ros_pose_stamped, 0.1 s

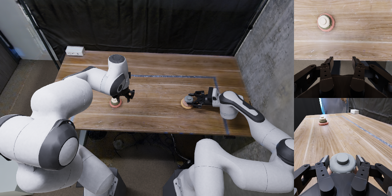R 522 -292 68, 28 88 -38, 95 -30 -1, 59. L 400 141 228, -1 0 -100, 0 -100 0, 43. Camera -157 15 1114, 54 -1 -84, 2 -100 2
right_pose: {position: {x: 0.5219, y: -0.2921, z: 0.0682}, orientation: {x: -0.671, y: -0.489, z: -0.448, w: 0.333}}
right_gripper: {position: 0.0592}
left_pose: {position: {x: 0.3997, y: 0.1414, z: 0.2277}, orientation: {x: 1.000, y: 0.002, z: -0.003, w: 0.000}}
left_gripper: {position: 0.0433}

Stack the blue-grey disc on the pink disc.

right_pose: {position: {x: 0.5227, y: -0.2933, z: 0.0651}, orientation: {x: -0.670, y: -0.486, z: -0.450, w: 0.333}}
right_gripper: {position: 0.0192}
left_pose: {position: {x: 0.3943, y: 0.1489, z: 0.2324}, orientation: {x: 1.000, y: 0.001, z: -0.001, w: -0.001}}
left_gripper: {position: 0.0435}
